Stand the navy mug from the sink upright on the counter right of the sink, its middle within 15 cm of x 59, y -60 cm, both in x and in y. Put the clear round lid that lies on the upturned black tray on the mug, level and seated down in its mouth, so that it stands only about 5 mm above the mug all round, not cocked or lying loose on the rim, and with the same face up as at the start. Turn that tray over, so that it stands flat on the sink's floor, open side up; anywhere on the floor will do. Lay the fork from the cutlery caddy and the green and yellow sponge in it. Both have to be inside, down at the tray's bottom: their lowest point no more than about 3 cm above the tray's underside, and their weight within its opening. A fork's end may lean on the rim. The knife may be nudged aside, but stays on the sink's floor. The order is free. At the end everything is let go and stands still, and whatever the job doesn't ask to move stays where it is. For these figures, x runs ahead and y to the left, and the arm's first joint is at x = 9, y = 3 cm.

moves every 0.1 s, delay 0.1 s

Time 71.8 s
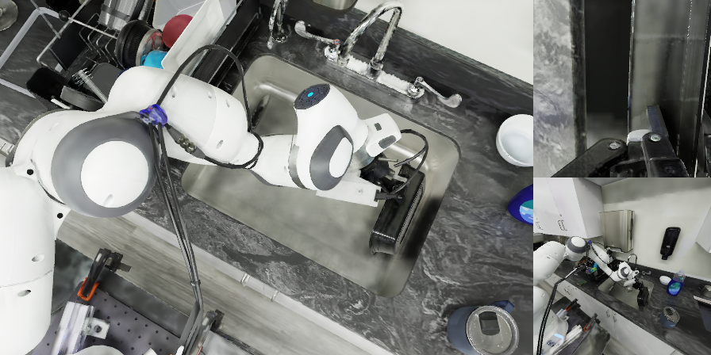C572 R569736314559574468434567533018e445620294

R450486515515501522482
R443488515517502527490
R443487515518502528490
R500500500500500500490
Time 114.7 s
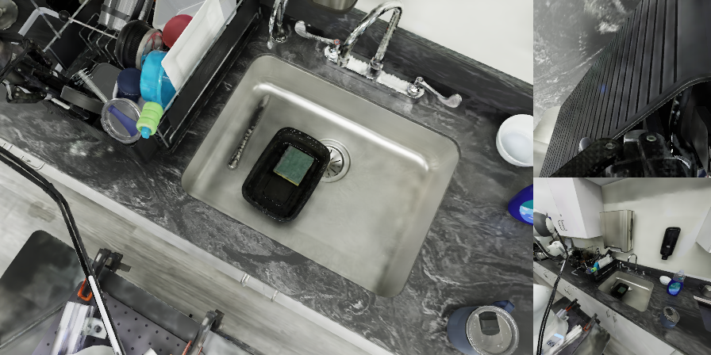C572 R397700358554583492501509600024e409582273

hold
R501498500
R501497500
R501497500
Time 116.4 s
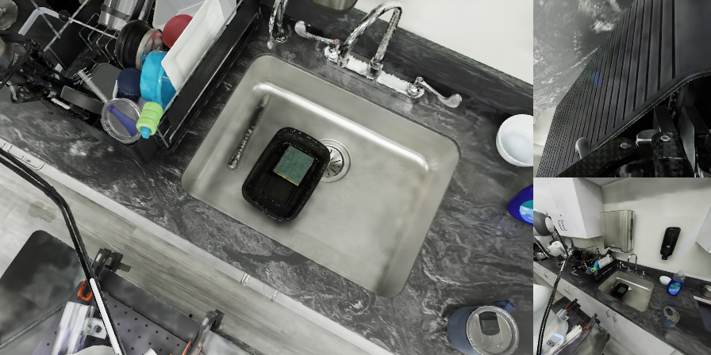C572 R398699358554584493501507600010e410581272

R497504498499500500490
R497504497498500500490
R497504497498500500490
R497504498
R497504498
R498503498
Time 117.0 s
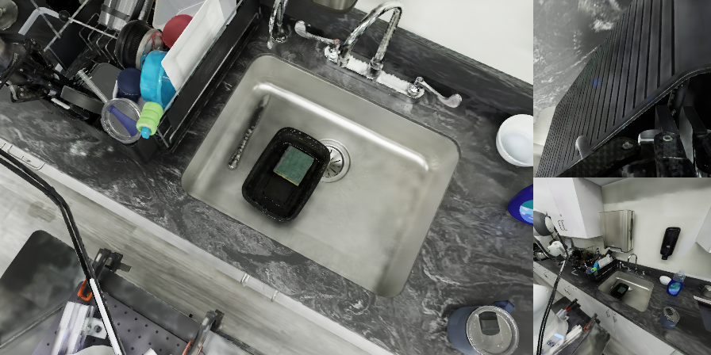C572 R398699358554584493500508600010e410581272

R498502499
R498502499
R498502499
R498502499
R498502499
R499502499
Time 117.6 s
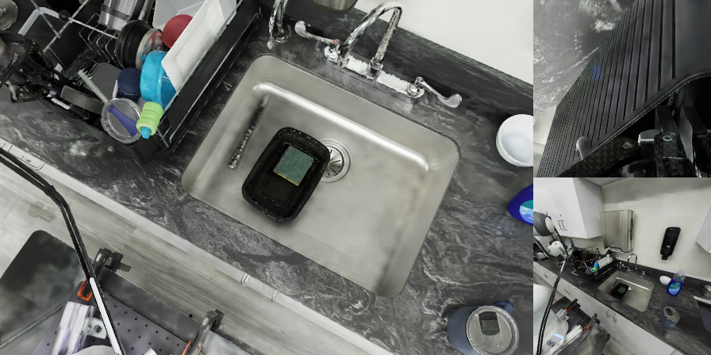C572 R398699358555583493501508600010e410581272

R499502499
R499502499
R499502499
R500489500
R500477502
R501462503
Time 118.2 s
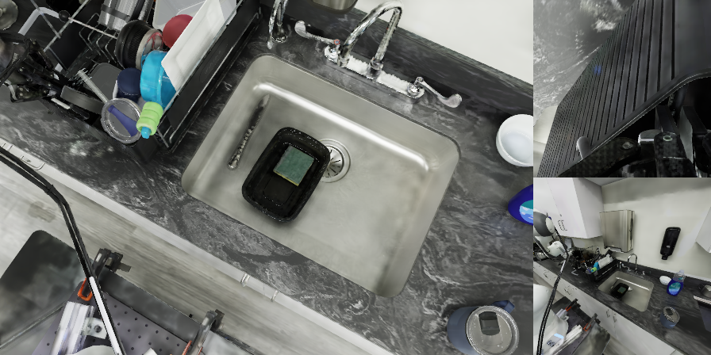C572 R398699358555583492501509600010e410581272

R502449505
R503436505
R504428505
R505419502503499500490
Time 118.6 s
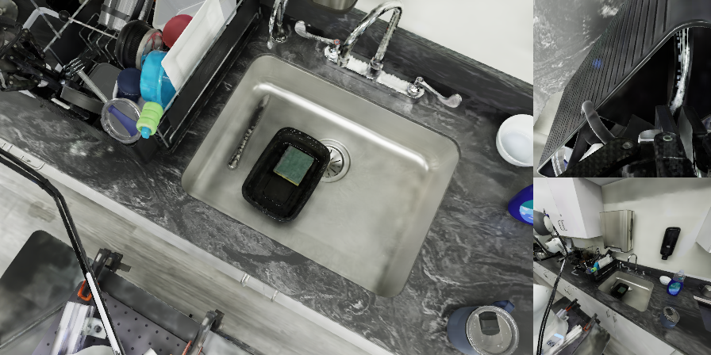C572 R397688359554584489501512599010e410579269

R506414499504499500490
R518421488503494504490
R531430478501489508490
R543451469500487511490
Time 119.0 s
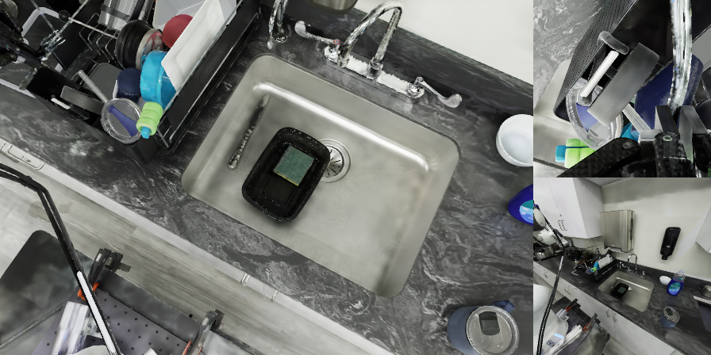C572 R397668358550586491496513599010e411573260

R552470464500485512490
R549484467502487511490
R549492466503486510490
R548494465503486510490
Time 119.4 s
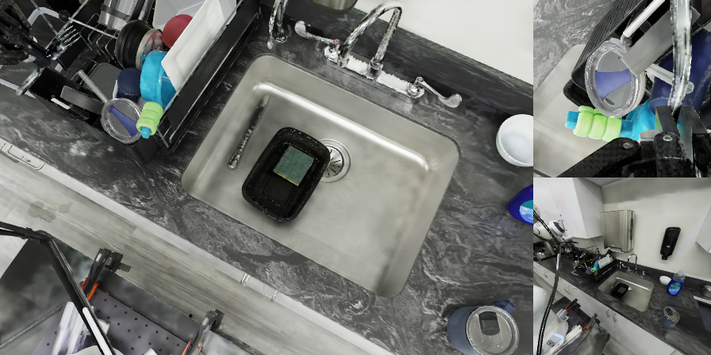C572 R409662351539592492481517597010e414567245

R544494468503487509490
R545492466503487510490
R546492466503486510490
R543492469503487509490
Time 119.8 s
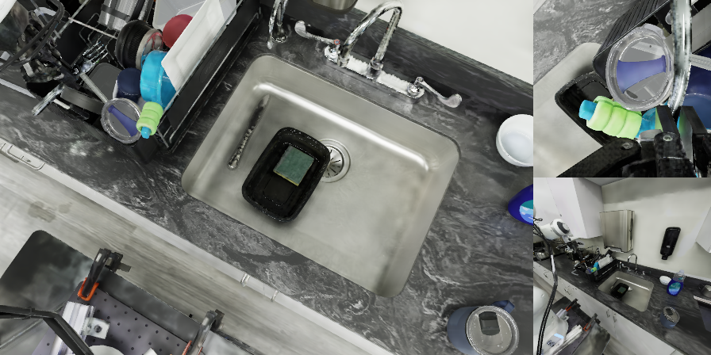C572 R420662343528596493466517592010e415564233

R545494470503487509490
R546496470503486510490
R544498473503487509490
R547502476503487508490
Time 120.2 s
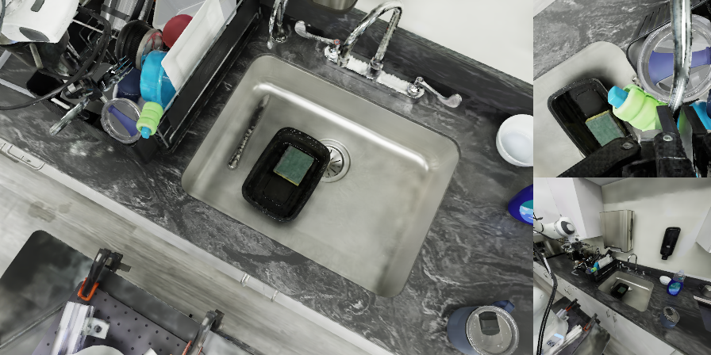C572 R431663336516598493451515586010e416563226

R548506479503487507490
R548509481503486507490
R549514486503487506490
R549517490503487504490
